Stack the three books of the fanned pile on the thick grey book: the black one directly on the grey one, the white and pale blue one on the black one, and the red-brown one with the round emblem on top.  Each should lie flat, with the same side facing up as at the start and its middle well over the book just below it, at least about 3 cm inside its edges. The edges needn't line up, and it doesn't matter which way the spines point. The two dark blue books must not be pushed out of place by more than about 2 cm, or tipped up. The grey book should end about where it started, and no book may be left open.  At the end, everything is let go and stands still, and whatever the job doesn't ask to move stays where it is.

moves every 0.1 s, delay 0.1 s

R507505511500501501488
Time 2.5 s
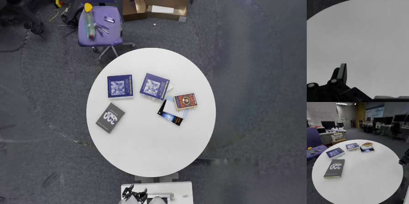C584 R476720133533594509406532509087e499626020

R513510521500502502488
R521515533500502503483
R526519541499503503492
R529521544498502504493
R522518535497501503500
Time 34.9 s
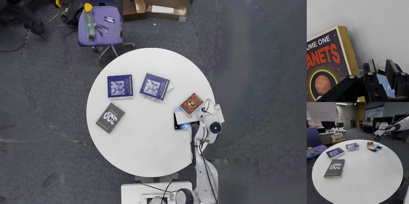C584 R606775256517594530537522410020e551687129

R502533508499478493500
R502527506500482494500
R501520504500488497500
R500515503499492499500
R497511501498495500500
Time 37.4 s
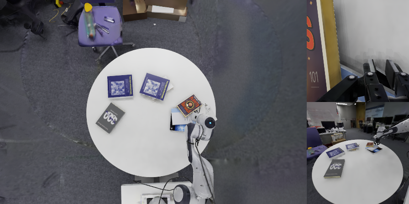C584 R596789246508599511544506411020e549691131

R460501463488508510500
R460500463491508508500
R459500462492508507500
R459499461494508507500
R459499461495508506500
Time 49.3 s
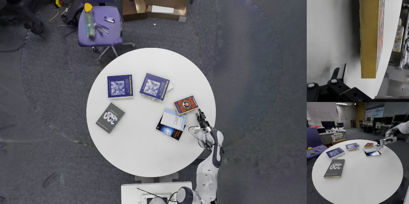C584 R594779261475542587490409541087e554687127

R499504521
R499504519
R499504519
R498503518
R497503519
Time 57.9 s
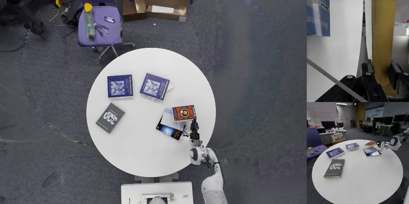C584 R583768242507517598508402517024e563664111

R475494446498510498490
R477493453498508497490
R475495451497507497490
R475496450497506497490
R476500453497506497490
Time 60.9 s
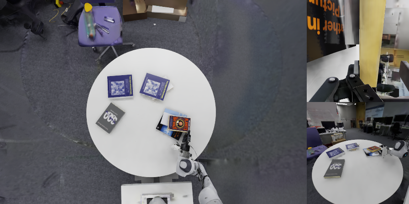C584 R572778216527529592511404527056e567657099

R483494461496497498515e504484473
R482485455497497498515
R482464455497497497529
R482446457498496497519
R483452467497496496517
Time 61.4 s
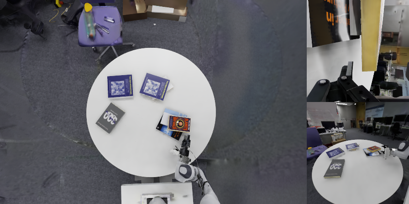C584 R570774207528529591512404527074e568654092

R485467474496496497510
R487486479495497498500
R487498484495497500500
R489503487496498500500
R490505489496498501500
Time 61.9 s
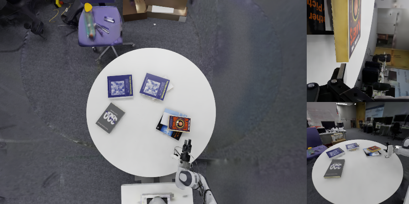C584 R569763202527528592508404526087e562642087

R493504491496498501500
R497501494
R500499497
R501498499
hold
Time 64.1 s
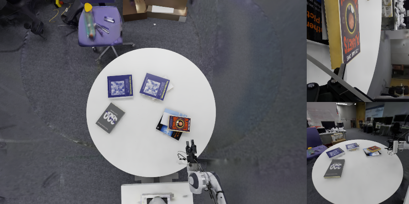C584 R571756202495537593516409538087e560638081

R517496516486485505500
R517499517483488503500
R515502517482491500500
R513504517481493498500
R511505516480494497500
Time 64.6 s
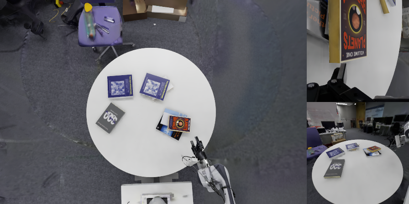C584 R576755207479555581512419558087e559639084

R511506513479495495500
R513505511478497494500
R513503509477498493500
R514502510477499493500
R513503510476499493500
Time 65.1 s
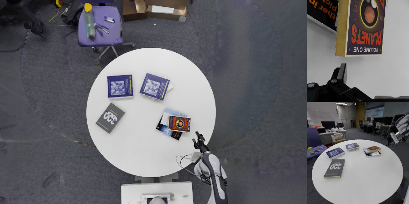C584 R579758211478573565507435576087e552637095

R512505512475500494500
R513509512474500495500
R514514514473502495500
R516519515473504495500
R518525518473506495500
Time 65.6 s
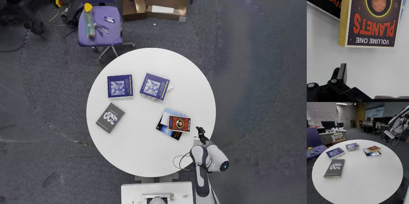C584 R582759217486592537505463593087e540638109

R519531519474506495500
R518531516478505495500
R518531512482503496500
R517529508485502497500
R516526504487501498500
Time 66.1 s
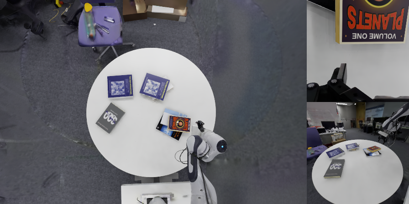C584 R584764223491598518511483598087e536646120

R515522502488501498500
R513520501489500498500
R511519500489500498500
R510518500489500498500
R510518500490500498500
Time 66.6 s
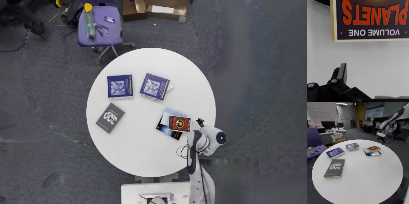C584 R586769225491599509514492599087e537654126

R510515498492499497500
R510513497493499497500
R509510494494498498500
R508508493494498498500
R508508493495498498500
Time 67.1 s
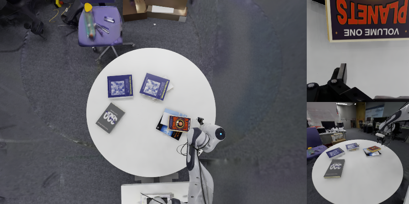C584 R587771227491599506515496599087e537658128

R507508492495498498500
R506508494496499498500
R503506497497499499500
R501503499
hold
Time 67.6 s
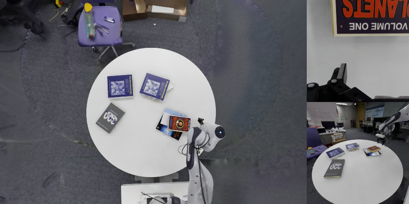C584 R589773225493600501514500599087e537660129

hold
R500498499
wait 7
R497509499
R495519499
R495531499
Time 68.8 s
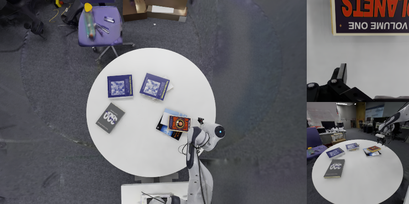C584 R589774225493600500513501599087e537661130

R495540500
R497538503
R498533505
R497525507
R495518509503501499500
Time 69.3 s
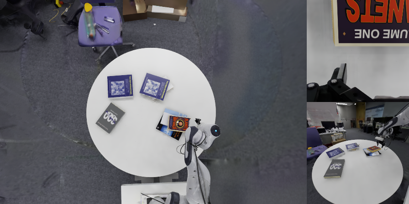C584 R587785223493600498513503599087e538666132

R492512510503501500500
R489509510503501500500
R487506510503501500500
R486505509503501500500
R485504506503504500500
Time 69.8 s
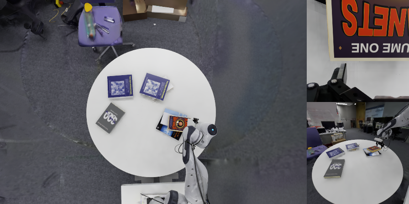C584 R584788224493600498513503599087e537667133

R485504502503506500500
R485503499503508500500
R484501496503509500500
R481498495503509500500
R479496494502509500500
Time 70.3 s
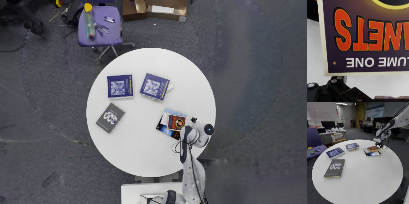C584 R580790225493600499519502598087e534667134

R478495494502509500500
R478494494502509501500
R478494494502510501500
R479495493502510501500
R479495495503508500500
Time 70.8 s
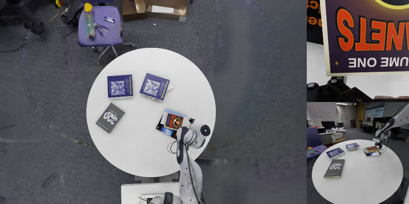C584 R574789224494600500529502596087e531663134

R480495497503506500500
R492492495503504500500
R504490492502503501500
R512473493503497500500
R514457495503492500500
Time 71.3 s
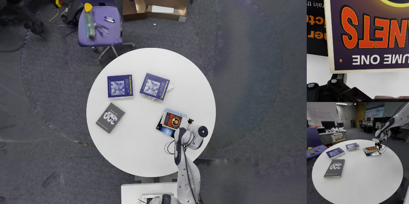C584 R572788223495600500534501594087e528660133

R511449502504483499500
R508447506504477499500
R505457511504473498500
R504469514503471497500
R501480521503470496500
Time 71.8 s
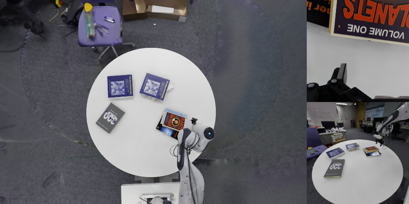C584 R577772226498600504514496599087e528654130

R498488527503469496500
R495493533504469497500
R494498538504469497500
R493504543504469497500
R493509545504470496500
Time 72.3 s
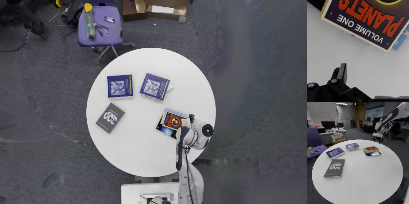C584 R574766235501600507479493598087e527654130

R491515546504470496500
R489519546504470496500
R487524545504469496500
R486527544504469495500
R485531542504469495500
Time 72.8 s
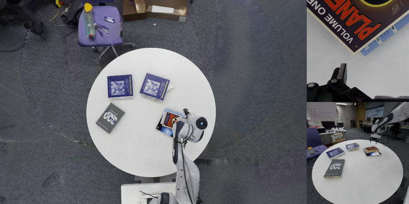C584 R569770249503599512446491584087e527664135

R485533541504470495500
R490526533504477496500
R493526529504480497500
R495524525504482497500
R496523523504482497500
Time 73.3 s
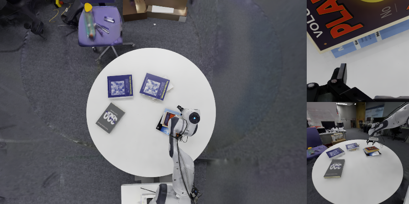C584 R563779258503599515425493565087e527678140

R496522520504484498500
R497520517504487498500
R499517514504489498500
R500515512504491498500
R500513512504492498500
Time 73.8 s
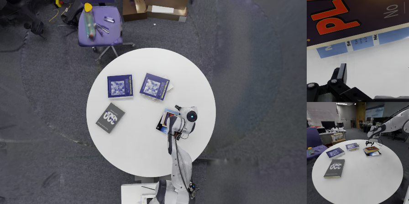C584 R561786261503599516416493554087e527686141

R500512512504493499500
R500512511504493499500
R500511511504493499500
R501509510504494499500
R502506510504495499500
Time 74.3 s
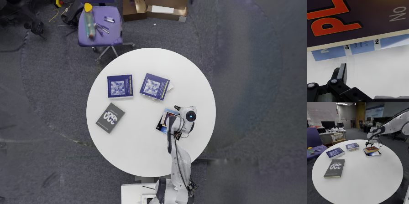C584 R560789262502599517413494550087e527689142

R502504510504496499500
R502503509504496499500
R502503509503497499500
R502503509503497499500
R501503507503497499500
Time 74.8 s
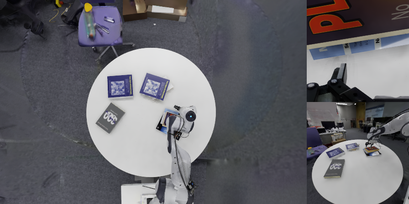C584 R561790263503598518412494548087e527690142

R501503505
R501502502
hold
R501498500
R501498500
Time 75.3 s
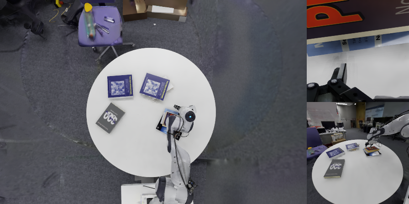C584 R561791265503598521411493545087e527692142

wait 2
R499500498
R499500498
R499500498
R499500498
R499500498
R497502493497501501500
R494504488495501502500
R492505485493501502500
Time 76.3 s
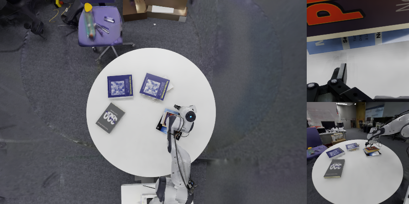C584 R561791264503598520411493546087e527692142

R490505483493501503500
R489502483493501502500
R489500482493501502500
R488497479492501502500
R487495476490501502500
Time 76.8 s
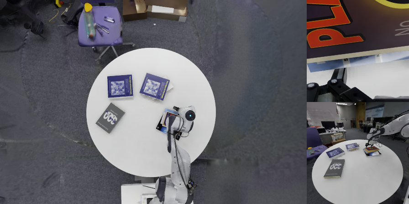C584 R559794260500599513411494546087e527692142

R485493472489502502500
R483493469487502502500
R482494467487502502500
R482494465486502502500
R484494466489503501500
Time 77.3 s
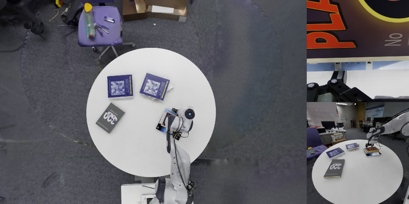C584 R554793254497600503411496545087e526689142

R486494467491503500500
R487494468493504500500
R487493468494504499500
R488493469496504499500
R488493470497504499500
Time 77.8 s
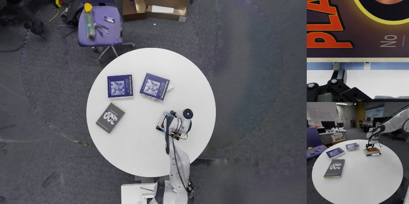C584 R551793247496600496410498544087e525684141

R495492483497504499500
R502491495498504499500
R503486509499498499500
R501482518499491500500
R488476527500483500500
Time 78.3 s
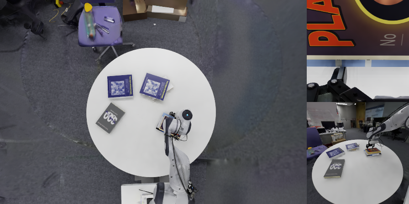C584 R550791245497600494410499543087e524680141

R477475533501477500500
R465478531501475499500
R460481528501474499500
R468488520501480499500
R469492515502480499500
